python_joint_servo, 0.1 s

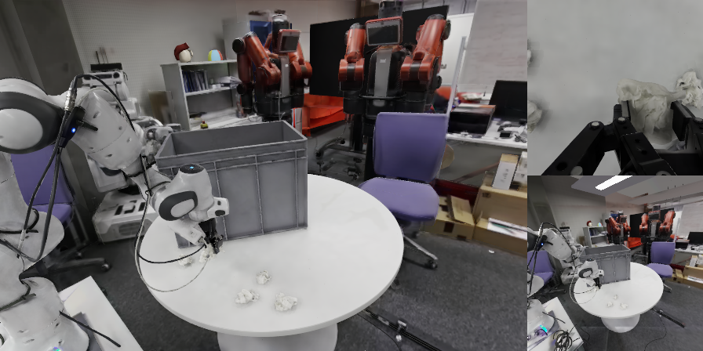R joints -60 13 50 -145 -6 160 -12, 484 -47 123, 11 11 -99, -11 99 10, 42. Camera 63 -768 745, 64 65 -40, 69 -72 -7
arm.servo_j([-1.041, 0.233, 0.865, -2.533, -0.110, 2.787, -0.206])
arm.gripper.move(0.042)

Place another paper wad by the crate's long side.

arm.servo_j([-0.914, 0.329, 0.784, -2.401, -0.191, 2.715, -0.077])
arm.gripper.move(0.003)
